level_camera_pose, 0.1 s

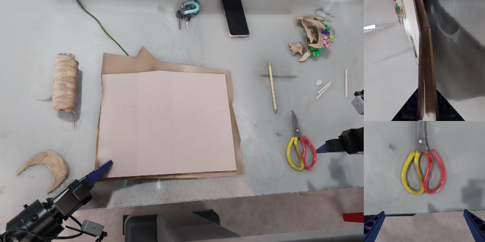R 529 557 84, 0 100 0, 100 0 5, 103. L -55 649 44, 72 24 65, -31 95 -1, 20. Camera 700, 19 95 24, 98 -20 0
R632639271500600500600500505103 L486662261572524565469595499020

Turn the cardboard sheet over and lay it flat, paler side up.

L486662261572524565469595499000
